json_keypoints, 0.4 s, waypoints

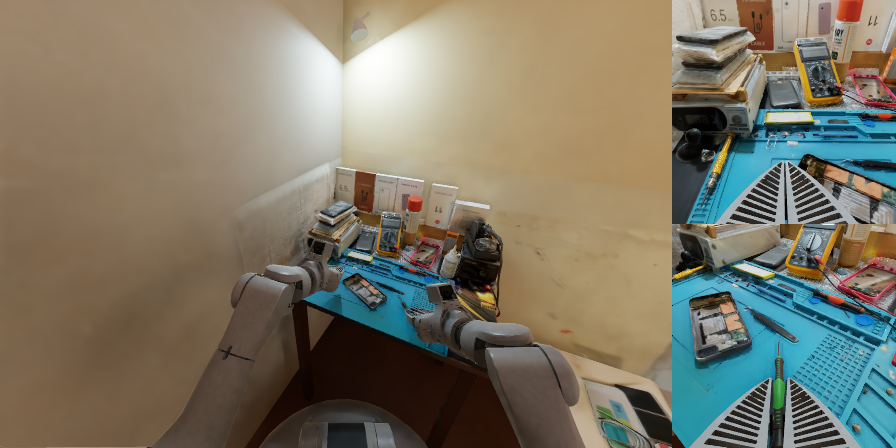R 365 -189 24, 76 16 -63, 21 -98 1, 11. L 489 16 77, 77 -36 -52, -42 -91 0, 0. Base. Camera -121 25 599, 87 0 -50, 0 -100 0
{"right": {"points": [274.0, -208.0, 100.1, 361.9, -173.6, 24.3, 368.5, -204.3, 24.5]}, "left": {"points": [396.2, 59.4, 139.7, 484.7, 7.2, 76.9, 493.1, 25.4, 76.9]}, "base": [0.0, 0.0, 0.000]}

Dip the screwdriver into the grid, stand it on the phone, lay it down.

{"right": {"points": [272.4, -208.7, 98.1, 361.5, -179.8, 22.3, 365.7, -199.4, 22.5]}, "left": {"points": [396.3, 58.0, 140.4, 485.1, 7.4, 76.7, 493.4, 25.6, 76.9]}, "base": [-0.3, 0.1, -0.001]}
